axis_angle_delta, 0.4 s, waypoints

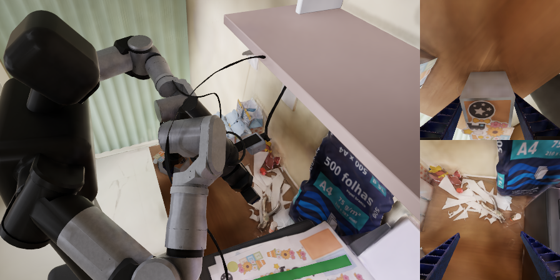R 441 -218 199, 57 9 -82, 14 -99 -1, 103. L 309 43 32, -3 2 -100, -75 -66 1, 78. Camera 189 -627 816, 24 68 -69, 94 -34 0

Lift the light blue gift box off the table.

left position: 0.0 0.0 -0.1; rotation: 0.28 -0.91 0.30 0.6; gripper: 6.9
